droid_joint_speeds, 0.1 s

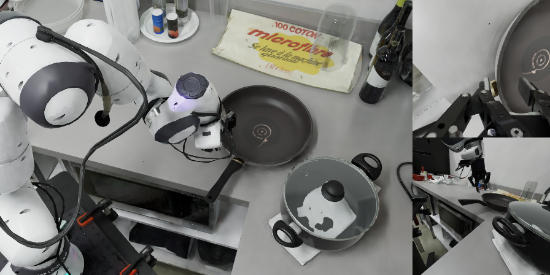R joints -4 12 1 -144 12 175 74, 546 -46 119, 34 0 -94, 94 1 34, 44. Camera 7 -547 1151, 40 43 -81, 73 -68 1

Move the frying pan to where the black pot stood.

[-0.13, 0.09, 0.14, 0.02, 0.10, 0.08, -0.11, 0.49]
